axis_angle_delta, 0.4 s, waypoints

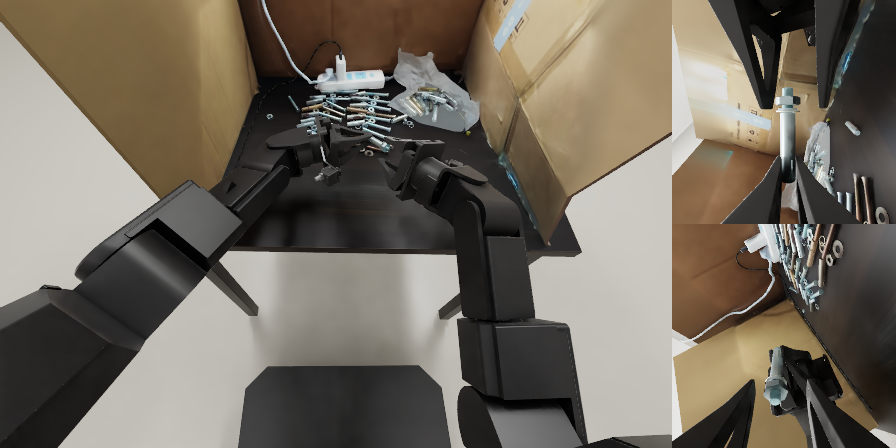R 613 -73 143, 79 56 -25, -43 22 -88, 39. L 655 -37 132, 21 -98 7, -21 -12 -97, 10. Base. Camera 220 25 555, 50 0 -87, -1 -100 0

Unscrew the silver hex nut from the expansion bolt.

right position: 0.1 0.0 0.2; rotation: 0.14 -0.85 -0.51 0.5; gripper: 0.0
left position: 0.0 0.0 -0.1; rotation: 0.96 0.13 -0.24 0.1; gripper: 0.0
base: 0.0 0.0 0.0
